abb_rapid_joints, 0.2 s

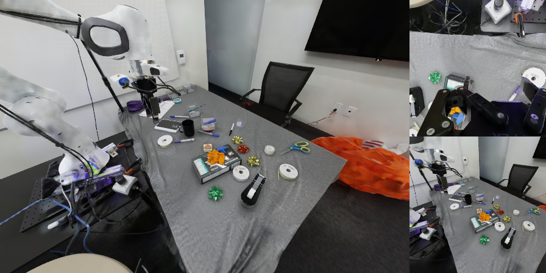R joints -9 -20 -16 -142 -19 114 -17, 337 -216 314, -20 -14 -97, -4 99 -14, 88. Camera 272 -723 618, 39 63 -67, 81 -58 -6
MoveAbsJ [-9.1,-20.2,-15.7,-141.5,-19.3,114.1,-17.5], vmax, fine, tool0;
g_MoveTo 88.4;

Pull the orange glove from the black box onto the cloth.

MoveAbsJ [-9.0,-10.0,-18.9,-134.6,-15.2,118.9,-20.4], vmax, fine, tool0;
